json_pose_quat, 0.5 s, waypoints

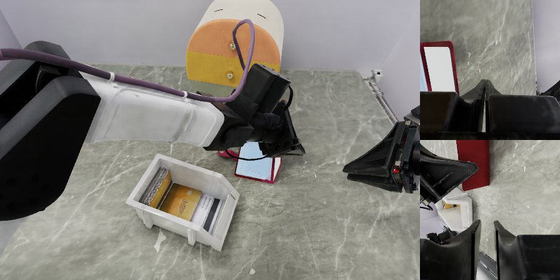R 271 -293 107, 53 62 -58, -15 -61 -78, 19. L 345 -217 76, 41 -74 -54, -21 -65 73, 0. Camera -14 -20 501, 66 -1 -75, 1 -100 3
{"right": {"position": [0.271, -0.293, 0.107], "rotation": [0.401, -0.870, 0.185, -0.218], "gripper": 0.019}, "left": {"position": [0.345, -0.217, 0.076], "rotation": [0.418, 0.876, -0.004, 0.239], "gripper": 0.000}}

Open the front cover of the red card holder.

{"right": {"position": [0.258, -0.288, 0.103], "rotation": [0.410, -0.873, 0.180, -0.195], "gripper": 0.020}, "left": {"position": [0.339, -0.231, 0.022], "rotation": [0.355, 0.904, -0.006, 0.238]}}
